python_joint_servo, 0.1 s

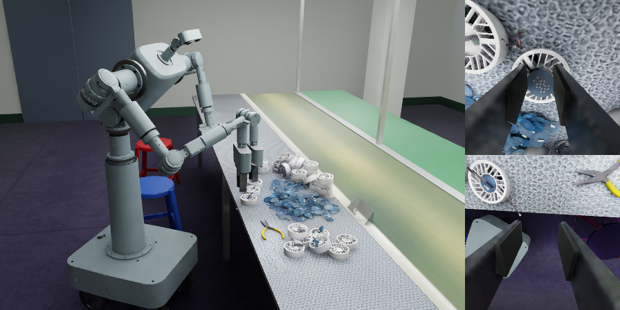R joints -2 86 -145 85 -143 107 26, 481 -139 135, 0 0 -100, 52 -85 0, 43. L joints -151 -98 134 -98 -4 114 95, 438 165 44, 1 0 -100, -63 78 0, 29. Camera 999 -1675 866, -32 88 -34, 94 34 0
right.servo_j([-0.033, 1.509, -2.526, 1.482, -2.503, 1.859, 0.448])
right.gripper.move(0.043)
left.servo_j([-2.631, -1.717, 2.335, -1.706, -0.078, 1.988, 1.656])
left.gripper.move(0.029)

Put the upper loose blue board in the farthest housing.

left.servo_j([-2.629, -1.716, 2.338, -1.702, -0.075, 1.981, 1.656])
left.gripper.move(0.024)
